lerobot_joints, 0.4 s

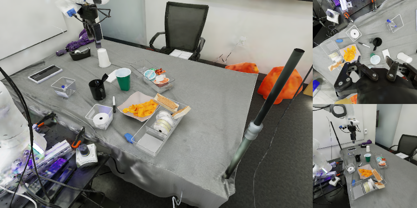R joints -7 -21 -4 -135 1 113 15, 426 -78 369, -1 5 -100, 47 88 4, 84. Camera -128 -672 717, 65 34 -68, 46 -89 0
{"j1.pos": -7.1, "j2.pos": -20.9, "j3.pos": -4.3, "j4.pos": -134.8, "j5.pos": 0.9, "j6.pos": 113.4, "j7.pos": 14.6, "grip.pos": 100}

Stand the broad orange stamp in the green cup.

{"j1.pos": -10.9, "j2.pos": -15.1, "j3.pos": -5.7, "j4.pos": -134.5, "j5.pos": -1.3, "j6.pos": 120.9, "j7.pos": 21.7, "grip.pos": 100}
